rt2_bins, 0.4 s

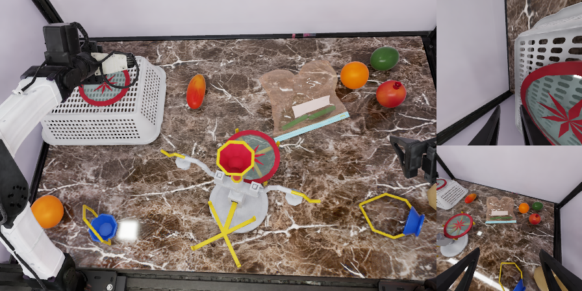R 269 -310 293, 77 27 -58, 33 -94 0, 95. L 555 383 158, 76 2 -65, -65 0 -76, 31. Camera -6 -5 850, 41 8 -91, 4 -100 -7

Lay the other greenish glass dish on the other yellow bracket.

0 128 128 128 128 128 128 0 128 128 129 128 127 128 171
